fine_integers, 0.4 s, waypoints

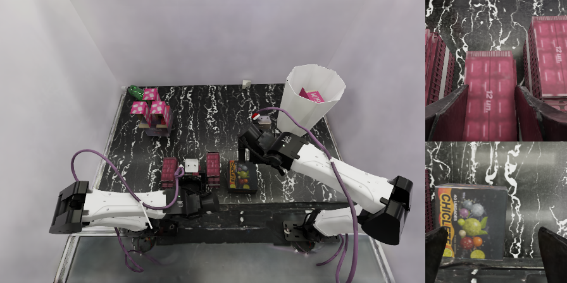R 237 -88 188, 61 2 -80, 5 -100 1, 92. L 174 146 135, 94 4 -35, 4 -100 -2, 49. Camera -103 45 850, 51 4 -86, 3 -100 -2
23675,-8780,18763,-29696,-772,-10021,9171,17428,14623,13490,-25496,-325,-17674,4877

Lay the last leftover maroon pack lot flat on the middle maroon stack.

23667,-8783,18787,-29694,-772,-10020,9260,17439,15419,12880,-25030,-433,-18157,510
